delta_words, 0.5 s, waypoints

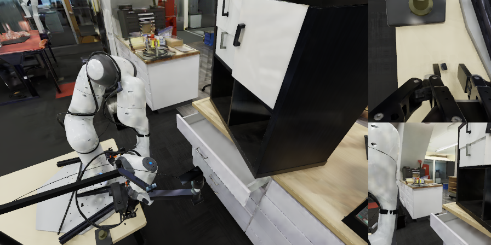R -294 883 400, -44 87 -20, -44 -2 90, 30. Camera 919, 0 62 78, 100 1 0

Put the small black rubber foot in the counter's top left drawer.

R left 12 down 14 near 8 tipnear 1 ccw 1 tipright 1 close 1
